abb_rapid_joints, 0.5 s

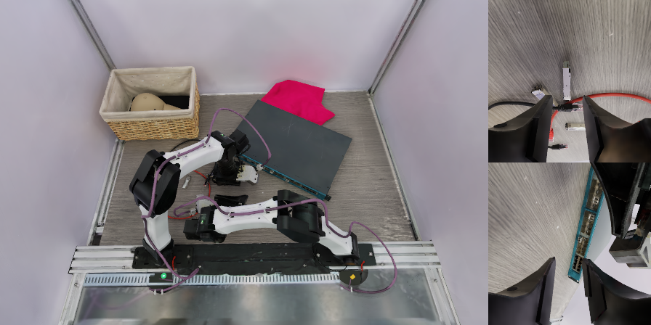R joints 84 128 98 -73 56 17, 167 33 86, 80 -20 -57, 54 -16 82, 29. L joints -40 109 78 -58 4 63, 273 108 45, -3 -7 -100, -98 22 1, 33. Camera -174 6 951, 50 2 -87, -1 -100 -3
T_ROB_R: MoveAbsJ [83.8,127.7,97.9,-72.9,55.5,16.7], vmax, fine, tool0;
T_ROB_R: g_MoveTo 29.1;
T_ROB_L: MoveAbsJ [-39.6,108.8,78.1,-57.7,3.6,63.1], vmax, fine, tool0;
T_ROB_L: g_MoveTo 32.6;

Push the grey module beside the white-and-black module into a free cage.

T_ROB_R: MoveAbsJ [83.8,127.6,97.6,-72.5,55.7,16.7], vmax, fine, tool0;
T_ROB_R: g_MoveTo 28.4;
T_ROB_L: MoveAbsJ [-40.3,110.8,76.0,-53.9,3.6,63.3], vmax, fine, tool0;
T_ROB_L: g_MoveTo 32.1;
